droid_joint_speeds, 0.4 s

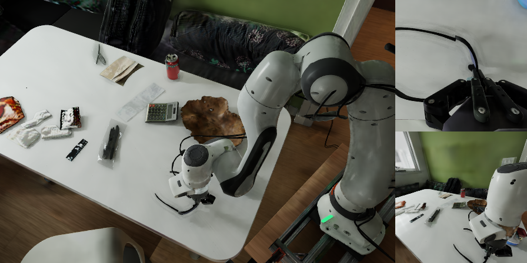R joints 1 29 35 -136 -44 156 -40, 356 324 41, 0 0 -100, -93 -38 0, 5. Camera 36 597 1135, 42 -36 -83, -67 -74 -1

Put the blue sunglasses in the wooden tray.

[-0.22, -0.19, 0.26, -0.08, 0.23, -0.10, -0.16, 1.00]
